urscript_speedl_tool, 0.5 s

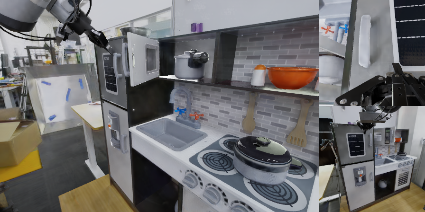R -197 -34 681, 61 66 44, -58 -1 81, 0. Camera 283, 0 28 96, 100 0 0

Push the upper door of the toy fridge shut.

speedl(in_tool([0.008, -0.001, -0.017, 0.01, 0.00, 0.00]), a=5)
rq_move(255)
